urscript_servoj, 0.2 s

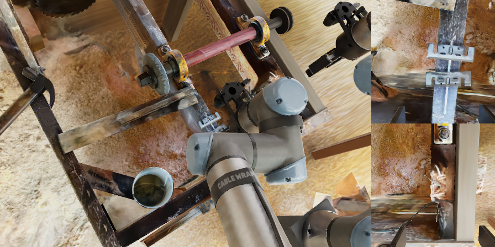R joints -95 -89 -115 -67 90 -6, 436 -418 165, -1 1 -100, 1 -100 -1, 87. L joints -117 -104 -113 -53 90 -34, 398 -103 70, 0 1 -100, 11 -99 -1, 88. Camera 371 275 857, 13 -35 -93, -49 -84 25
servoj([-1.6568, -1.5447, -2.0004, -1.1743, 1.5758, -0.0960]) # right
rq_move(1) # right
servoj([-2.0484, -1.8188, -1.9750, -0.9236, 1.5750, -0.5900]) # left
rq_move(0) # left

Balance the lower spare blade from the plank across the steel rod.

servoj([-2.0006, -1.5644, -2.1956, -0.9570, 1.5753, -0.5145]) # left
